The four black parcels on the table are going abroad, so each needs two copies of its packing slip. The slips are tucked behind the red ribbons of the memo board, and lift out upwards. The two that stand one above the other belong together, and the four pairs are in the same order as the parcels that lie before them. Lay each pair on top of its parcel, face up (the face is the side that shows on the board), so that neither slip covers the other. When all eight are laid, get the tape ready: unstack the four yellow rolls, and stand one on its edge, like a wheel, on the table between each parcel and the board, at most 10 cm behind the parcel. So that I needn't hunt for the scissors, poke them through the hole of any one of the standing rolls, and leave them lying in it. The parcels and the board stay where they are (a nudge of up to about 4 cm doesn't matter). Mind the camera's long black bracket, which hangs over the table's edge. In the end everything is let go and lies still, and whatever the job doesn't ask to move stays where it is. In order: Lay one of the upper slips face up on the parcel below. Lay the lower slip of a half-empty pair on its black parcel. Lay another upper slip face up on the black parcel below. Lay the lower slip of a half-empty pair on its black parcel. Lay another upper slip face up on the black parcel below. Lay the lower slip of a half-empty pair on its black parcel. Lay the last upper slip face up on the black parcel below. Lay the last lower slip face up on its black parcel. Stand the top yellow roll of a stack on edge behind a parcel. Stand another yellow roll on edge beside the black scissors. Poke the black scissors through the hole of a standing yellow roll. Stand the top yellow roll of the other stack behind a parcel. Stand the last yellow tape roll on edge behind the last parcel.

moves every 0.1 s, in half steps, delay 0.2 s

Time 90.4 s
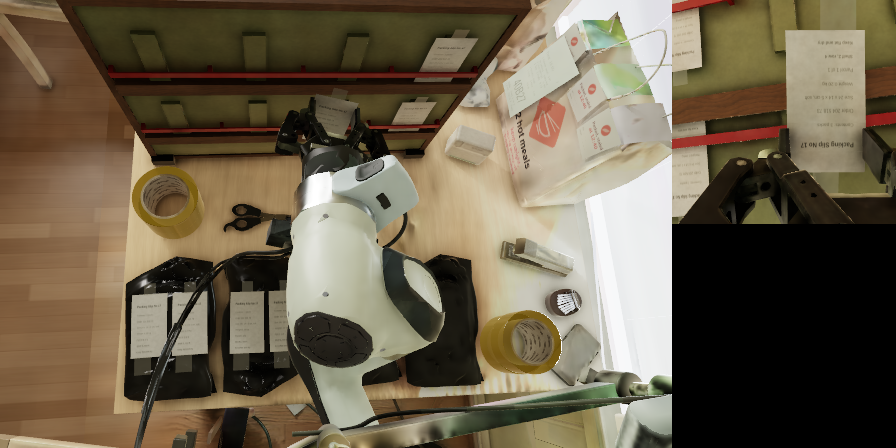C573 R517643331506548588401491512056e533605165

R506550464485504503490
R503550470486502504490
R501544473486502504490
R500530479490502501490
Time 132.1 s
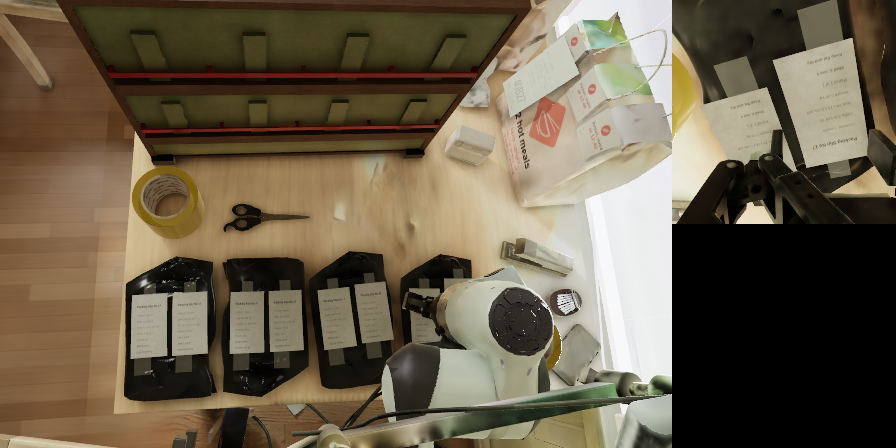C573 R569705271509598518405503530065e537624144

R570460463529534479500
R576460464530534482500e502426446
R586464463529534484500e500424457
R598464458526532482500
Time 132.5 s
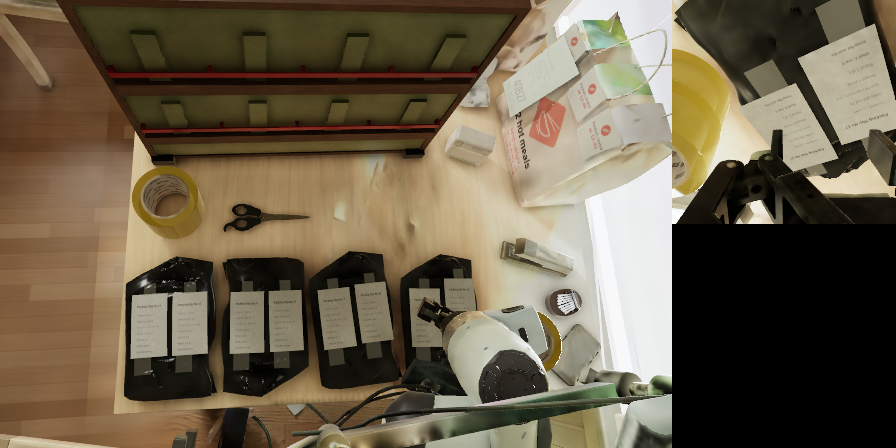C573 R577700267520592532412503548065e537619133

R588466463516526484500
R592472473513522484500
R593482480512520486500e501454510
R583490486511516488500e503452520
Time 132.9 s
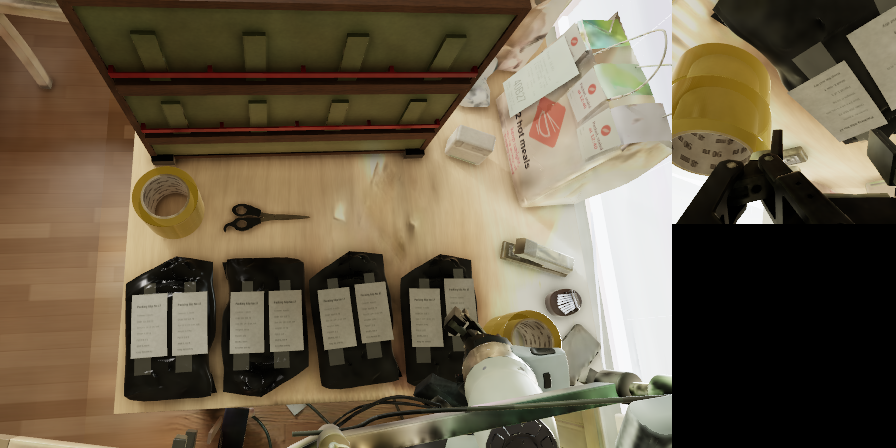C573 R588696263530586541420499561065e537616127

R579508497506512489500
R572516505499508488500
R566518517498504487500
R557512522497504489500e509466564
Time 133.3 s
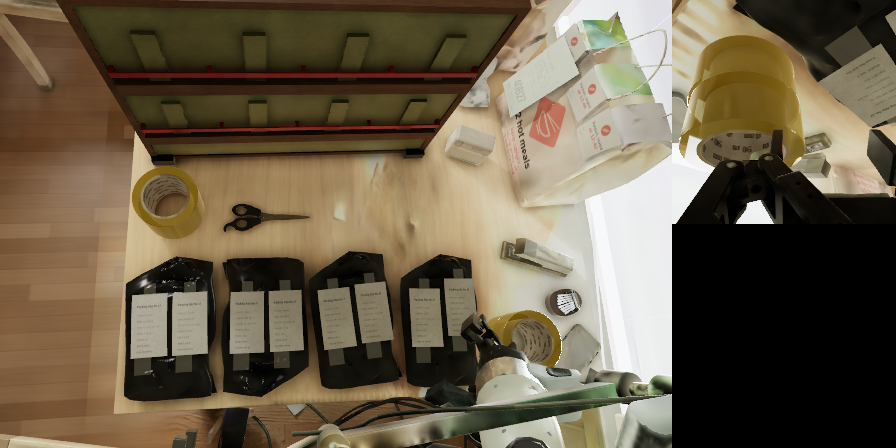C573 R594699261533583544424496565065e537615126

R553516520496504491500e506466565
R550522513495504493500
R547526505494504494500
R544530503493504496500
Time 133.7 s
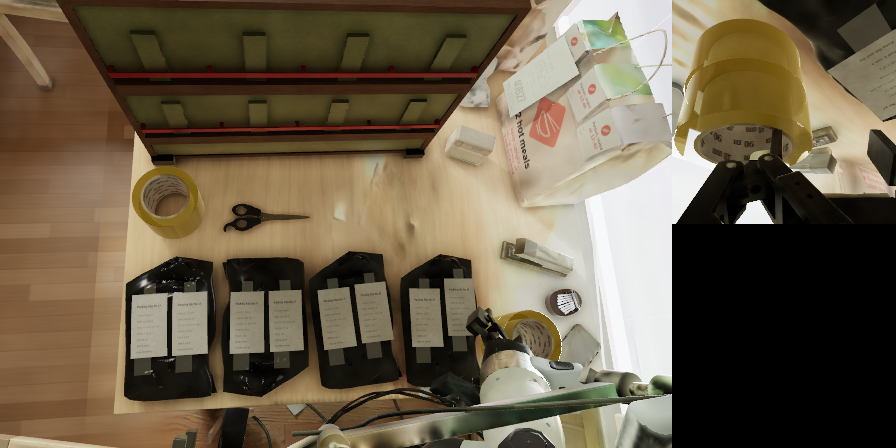C573 R597699264536582545424497565065e537615130

R540522506495502497500e502474551
R540514510e502474551
R540508510
R539500508496502495500
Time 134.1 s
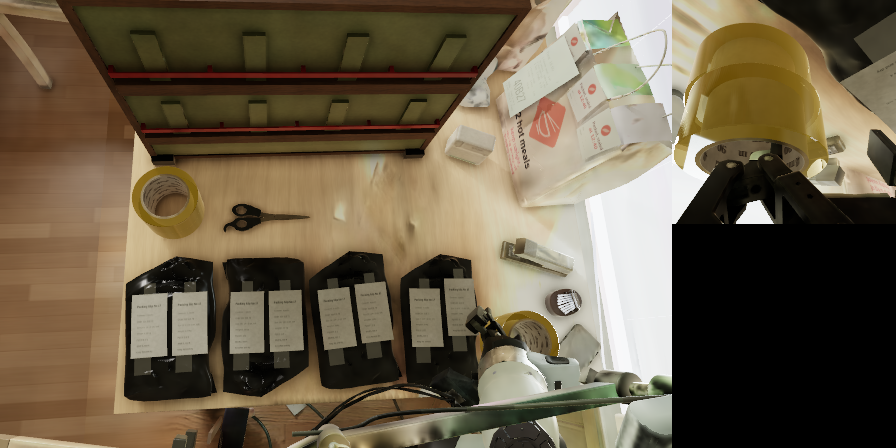C573 R599705265536582544424498566065e538615134

R537490504496502495500
R536486501496502495500
R535484498497502496500
R535484498497502496500
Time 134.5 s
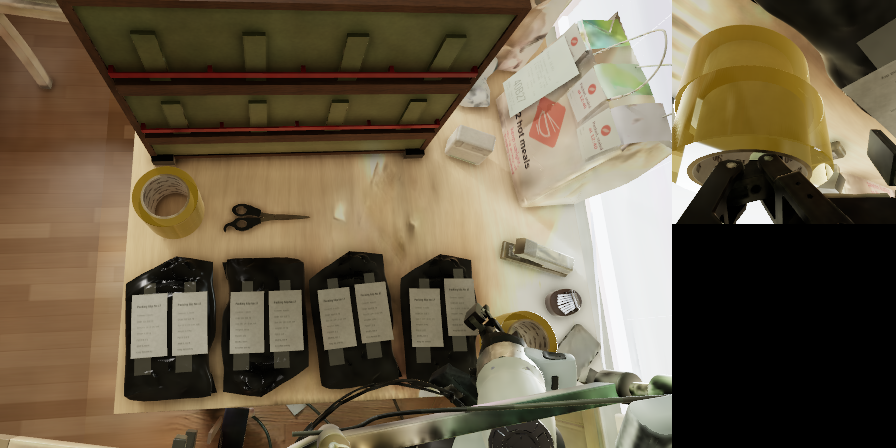C573 R599707266536582544424498566065e538615137

R535484498498502495500
R532484499497502494500
R522484501497500494500
R512488502
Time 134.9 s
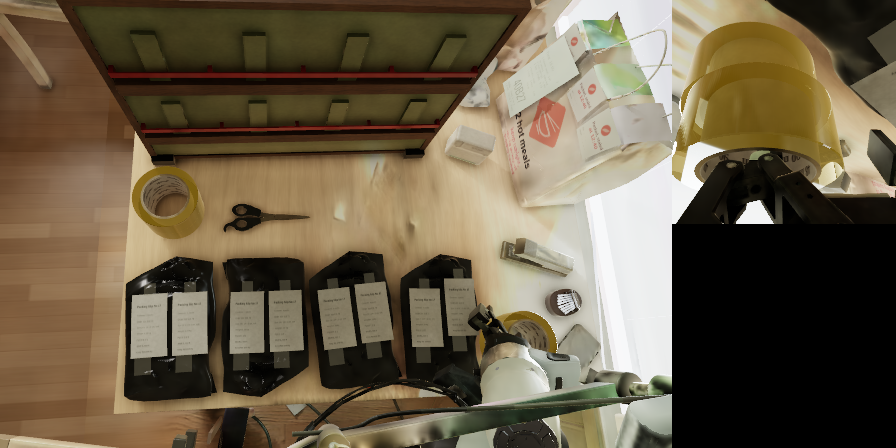C573 R602706266537582543425499566065e538614138

R502496501
R496504498
R495508497
R495508497
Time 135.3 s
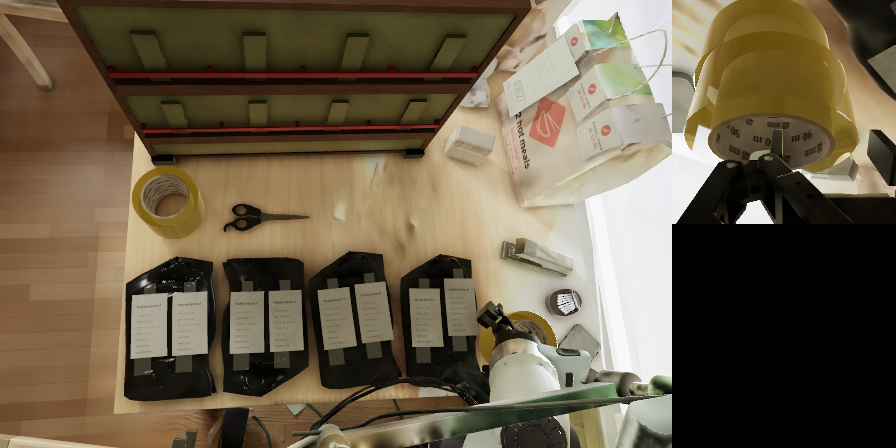C573 R605704266539582542425502566065e538611140

R494506499
R495502502
R495502502
R495502502
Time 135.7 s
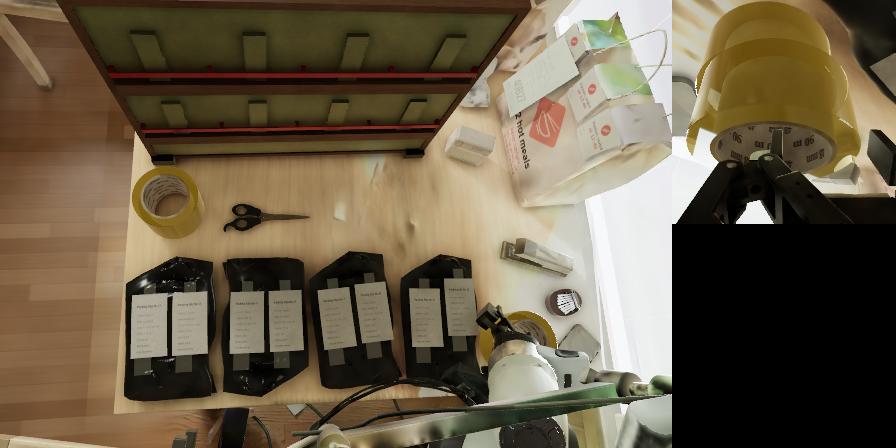C573 R604705266539582542425502566065e538611140

R495502502
R495502502
R496502500
hold
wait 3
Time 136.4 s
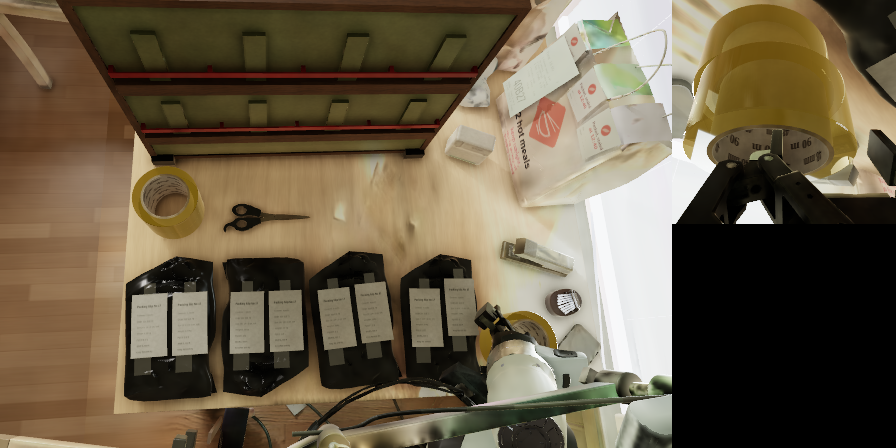C573 R604705266538582542425501566065e538611140

hold
hold
hold
hold
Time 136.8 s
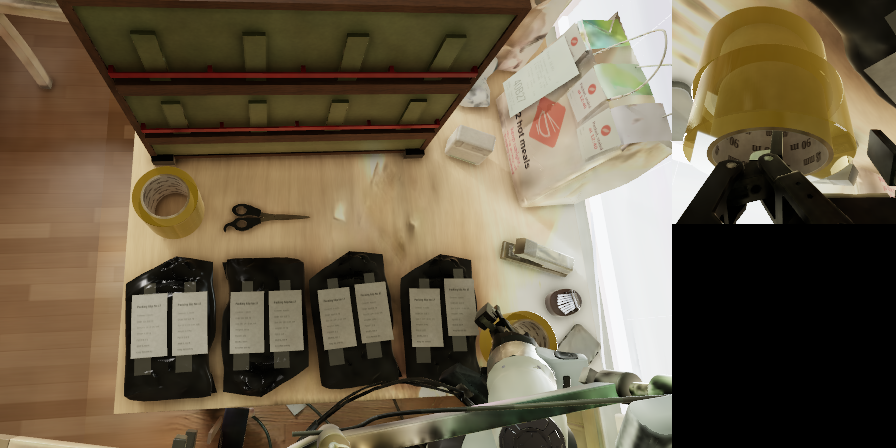C573 R604705266538582543425500567065e538612139

hold
hold
R496500500e500500500
R488500498e500498496
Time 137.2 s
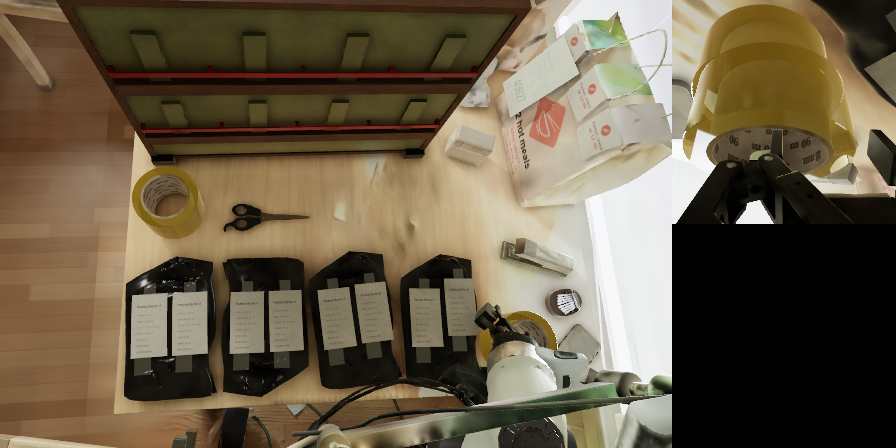C573 R604705266538582543425500566065e538612139

R486500497e499496493
R488500496e499496493
R494500494
R497500496
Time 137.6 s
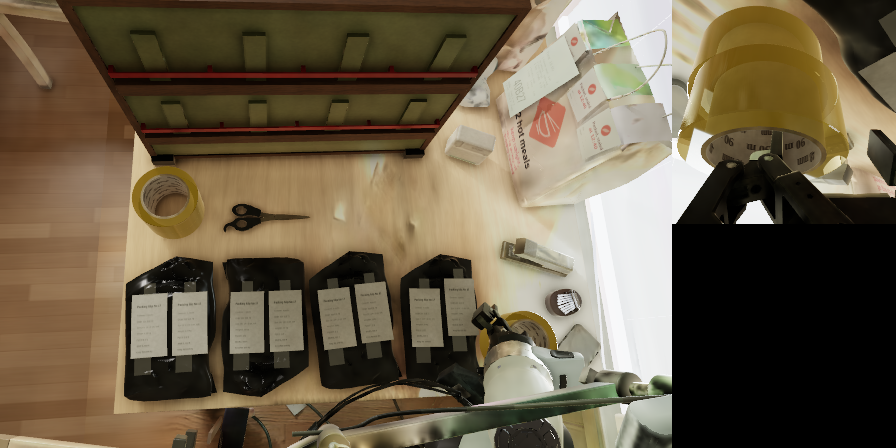C573 R602705266538582543424501565065e538612139

hold
hold
hold
hold
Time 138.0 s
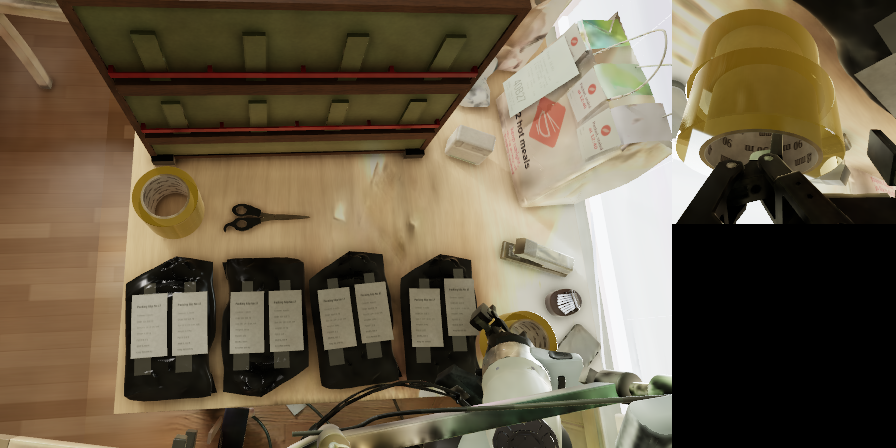C573 R602705266538582544424500565065e538612138

hold
hold
hold
hold
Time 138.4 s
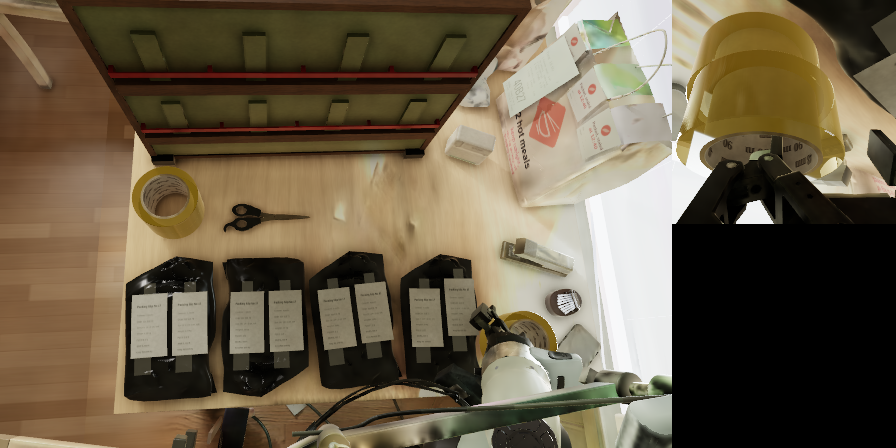C573 R602705266538582543425500566065e538612138

R501500498500500500460
R501500498500500500460
R501500498500500500460
R501500498500500500460
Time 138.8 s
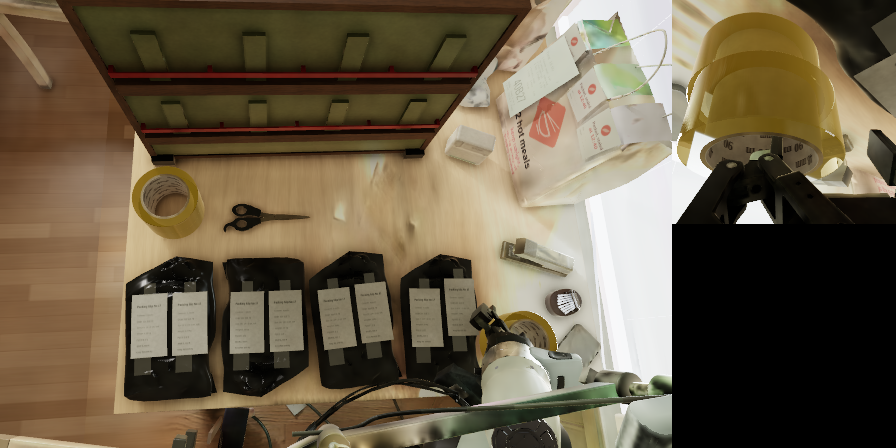C573 R602705266538582543425500566050e538612138

R501500498500500500471
R500500500500500500482
R500500500500500500484
R500500500500500500484
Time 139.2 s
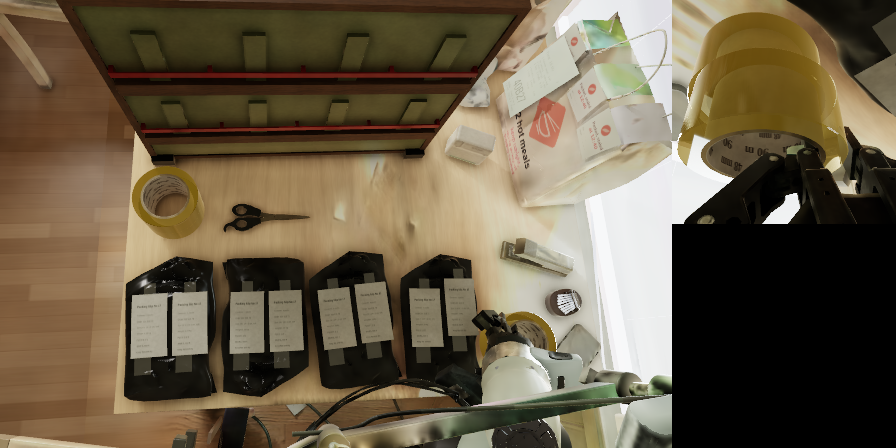C573 R602705265538582543425500566023e538612138

R500500500500500500484
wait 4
R500472500
R500444500
R500436500505510512490
R500436496508522523490
R499446493511530531490
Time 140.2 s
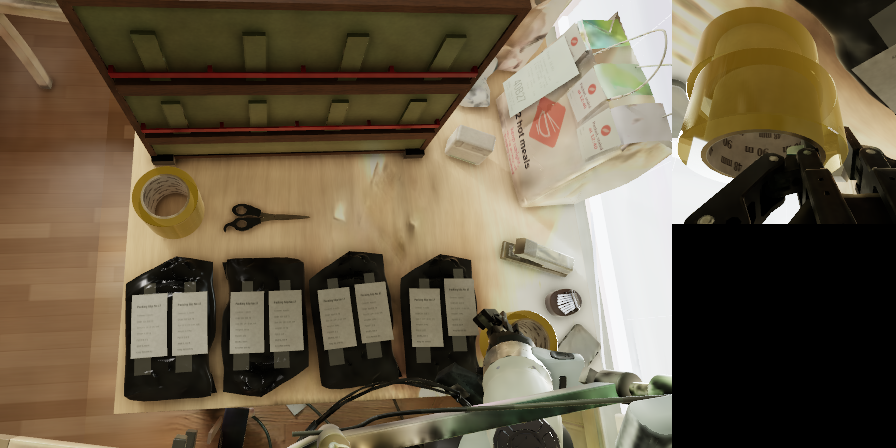C573 R602702266538582544426498567023e538611138

R497456494513534534490
R495462497514534537490
R493464501516534538490e498478495
R492466507518534539490e499482497
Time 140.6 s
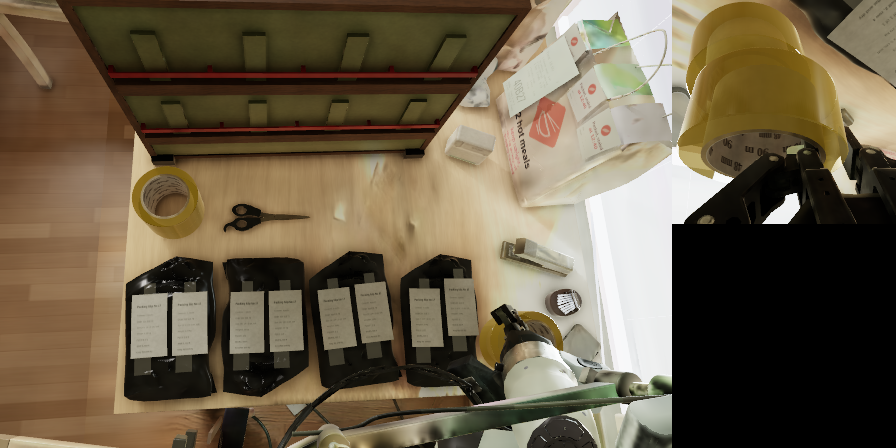C573 R603696266533584544438484576023e538610136

R493466510518536539490
R497464514518536537490
R499462518518536537490
R500464521518536537490
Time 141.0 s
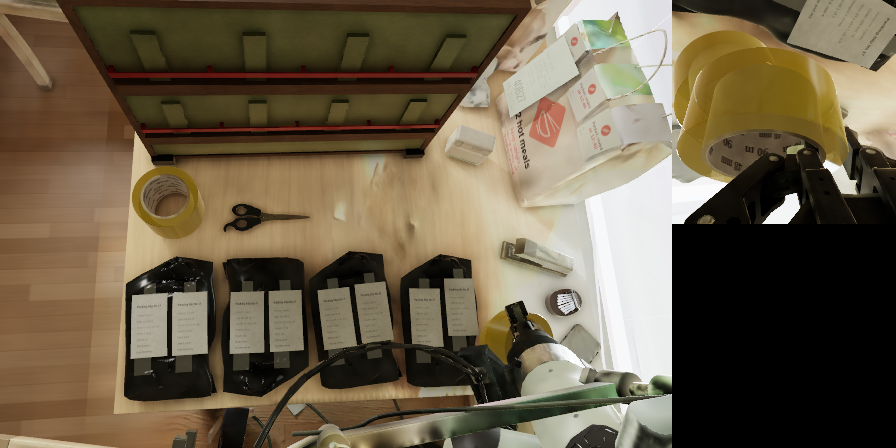C573 R601693267524585547457466584023e538609135

R501468523519536540490e501494512
R498472529519536540490e501498514
R501474532520536538490
R500472541523538537490
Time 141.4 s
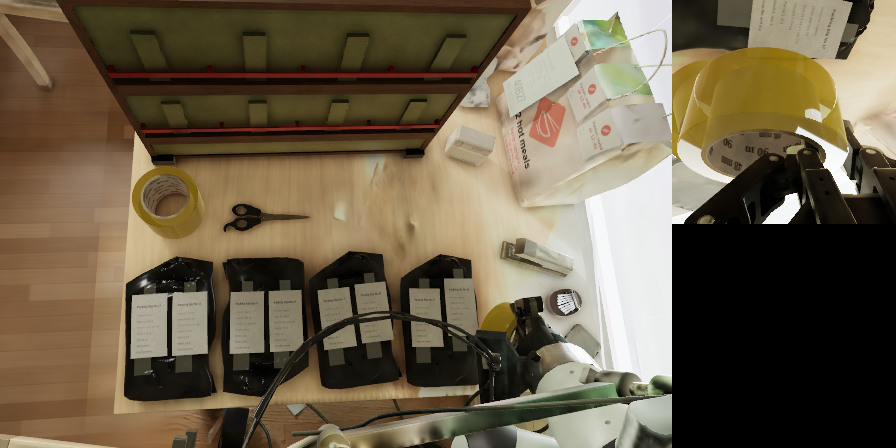C573 R599689268516585551484452586023e538609134

R501470548525538538490
R500474555525538538490e502508530
R499476561526536539490e502510535
R497482564526538539490
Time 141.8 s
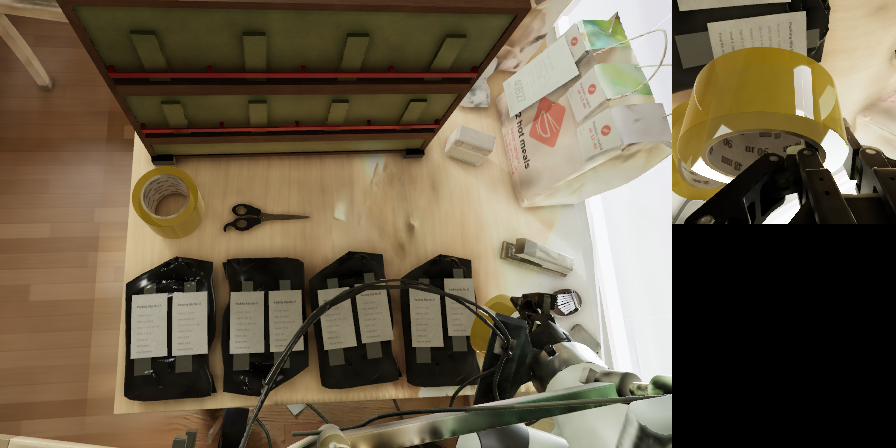C573 R597687271511583554507445583023e538608135

R500486564525538538490
R499490565525538538490
R500492568525538538490
R498496572526540539490e499520547
